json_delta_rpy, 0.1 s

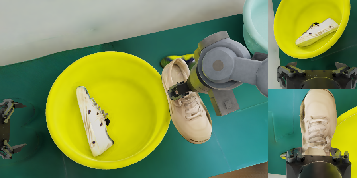R 424 -181 216, 26 7 -96, -30 95 -1, 75. L 358 265 215, 40 -31 -86, -88 11 -45, 103. Camera 106 -12 943, 42 -3 -91, -8 -100 0

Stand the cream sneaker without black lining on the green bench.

{"right": {"position": {"x": -1.4, "y": -6.1, "z": -0.8}, "grip": 0.34}, "left": {"position": {"x": 1.2, "y": -3.0, "z": -0.1}, "rotation": {"roll": 1.1, "pitch": 0.0, "yaw": -1.6}}}
